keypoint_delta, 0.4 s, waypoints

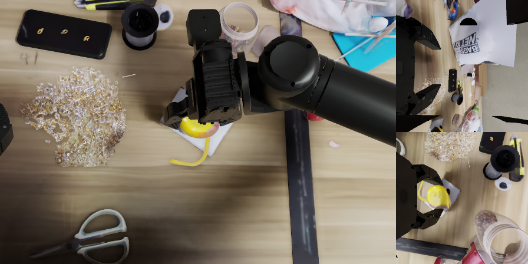R 124 846 225, -1 100 0, 99 1 11, 79. L -249 729 215, 9 55 83, 100 -1 -10, 108. Camera 861, 14 96 23, 99 -14 0

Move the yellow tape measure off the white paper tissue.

R530466490523500502476500496
